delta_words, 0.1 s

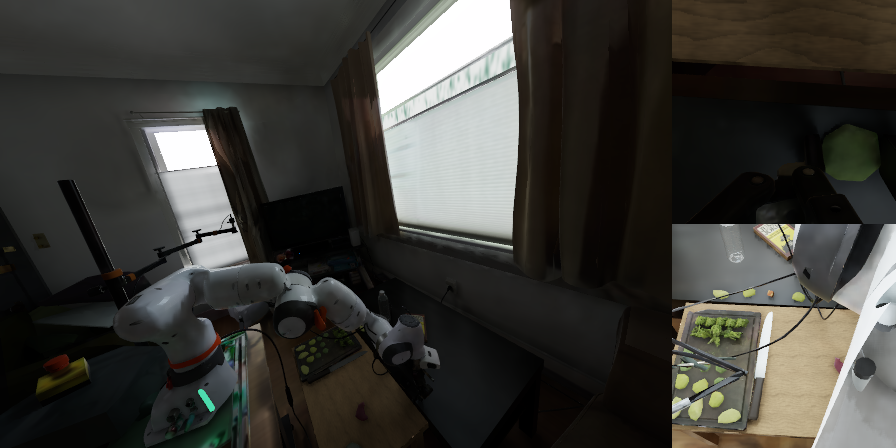R 168 873 579, -1 100 0, -47 0 88, 31. Camera 885, -4 22 97, 98 18 0

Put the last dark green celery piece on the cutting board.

R up 4 near 1 tipaway 0 close 31
